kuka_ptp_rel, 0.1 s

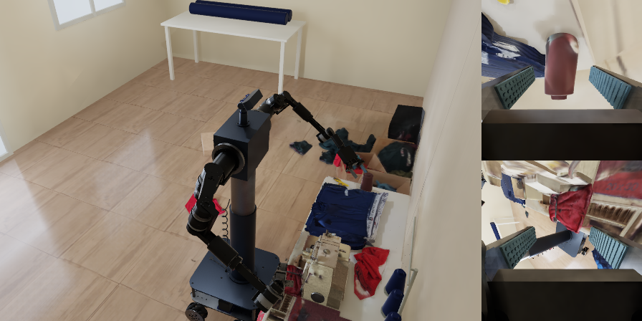R joints -21 17 -59 134 91 -32, 387 -454 131, -12 68 -72, 14 -71 -69, 82. L joints 42 9 -72 -11 -36 119, 578 544 83, 74 -45 -51, 52 85 0, 82. Camera 671 -1574 1574, -33 75 -57, 92 40 0

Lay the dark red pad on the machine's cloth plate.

R: PTP_REL {A1 -1.66, A2 1.56, A3 1.52, A4 0.26, A5 -0.91, A6 -0.76}
R: GRIP(83.9)
L: GRIP(84.4)
